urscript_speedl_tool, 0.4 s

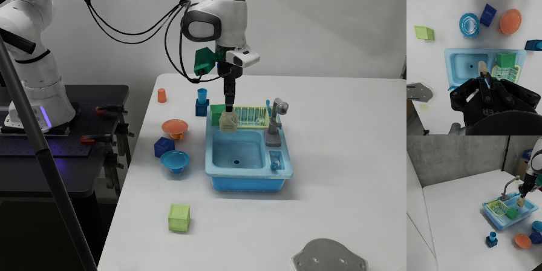R 80 620 996, 1 100 1, 3 -2 100, 15. Camera 846, 0 59 81, 100 0 0

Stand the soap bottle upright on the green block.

speedl(in_tool([0.043, 0.112, -0.095, 0.00, 0.00, 0.00]), a=5)
rq_move(255)
